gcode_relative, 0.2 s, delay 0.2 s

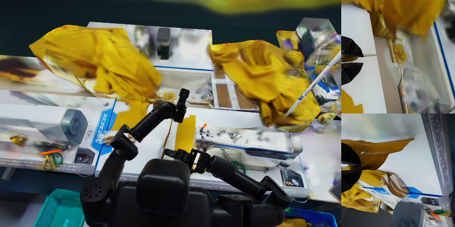R 333 18 133, 39 74 -55, 1 59 81, 9. L 641 -11 125, 67 10 -74, -11 -96 -24, 9. Camera -101 -25 1165, 55 3 -83, 9 -100 2

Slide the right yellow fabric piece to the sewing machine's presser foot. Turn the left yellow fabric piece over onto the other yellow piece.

T1 G91 G1 X-0.3 Y-22.1 Z-17.8 A-2.4 B0.2 C0.0 S5.9
T2 G91 G1 X-0.1 Y-20.7 Z-17.2 A-6.0 B0.1 C0.0 S6.0
